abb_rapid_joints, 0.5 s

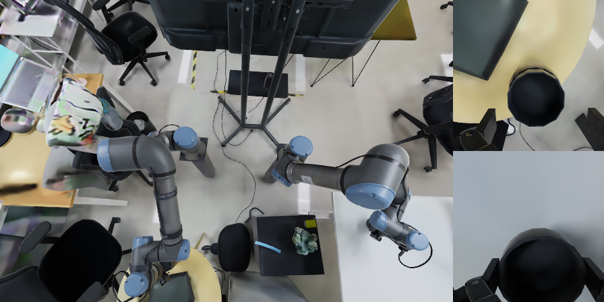R joints -208 -121 -109 -38 100 8, -346 -773 825, 14 -11 -98, -79 59 -18, 80. L joints 99 -115 -95 -59 88 51, -643 344 947, -3 4 -100, 68 73 0, 88. Camera -348 -3 2055, 28 8 -96, 10 -99 -5
T_ROB_R: MoveAbsJ [-207.9,-120.8,-108.7,-38.4,100.3,8.4], vmax, fine, tool0;
T_ROB_R: g_MoveTo 79.5;
T_ROB_L: MoveAbsJ [98.8,-115.3,-94.5,-58.5,87.7,51.3], vmax, fine, tool0;
T_ROB_L: g_MoveTo 87.6;

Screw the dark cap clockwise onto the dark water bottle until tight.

T_ROB_R: MoveAbsJ [-222.5,-123.1,-108.8,-25.2,98.7,-0.2], vmax, fine, tool0;
T_ROB_R: g_MoveTo 54.6;
T_ROB_L: g_MoveTo 87.4;
